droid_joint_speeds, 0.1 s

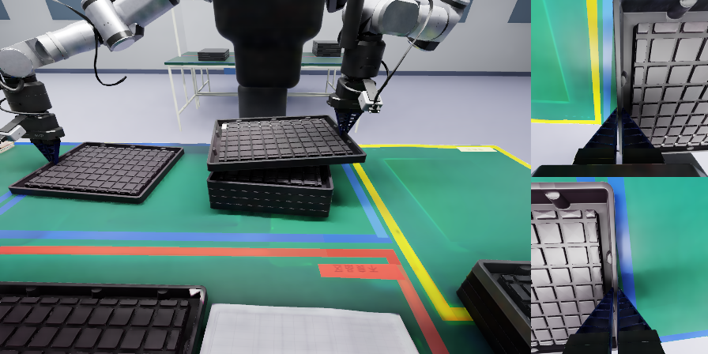R joints -16 -62 -6 -36 -68 70 -130, 230 -664 19, 15 -2 -99, -12 -99 0, 8. L joints -36 65 -37 -130 69 95 19, 248 213 130, -1 -3 -100, 11 -99 3, 9. Camera 915 -4 406, -84 0 -54, -1 100 1

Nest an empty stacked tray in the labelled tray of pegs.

[0.00, 0.00, 0.00, 0.00, 0.00, 0.00, 0.00, 1.00, -0.29, -0.02, -0.45, 0.13, -0.08, -0.15, 0.11, 1.00]
